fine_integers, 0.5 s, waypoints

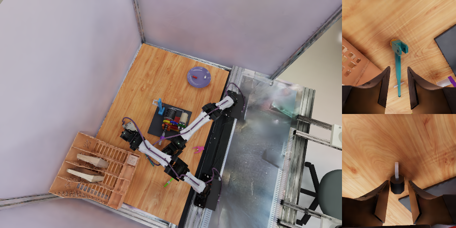R 251 137 19, 12 21 -97, 87 -50 0, 39. L 478 173 67, 27 -21 -94, -61 -80 1, 30. Camera 214 303 1349, 10 -28 -95, -94 -34 0
25064,13657,1927,-25937,-15046,-3194,3851,47847,17302,6699,28286,-9514,4957,3015

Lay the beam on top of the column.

25291,13883,6499,-25962,-15009,-3178,3946,47837,17318,6725,28300,-9515,4950,2920
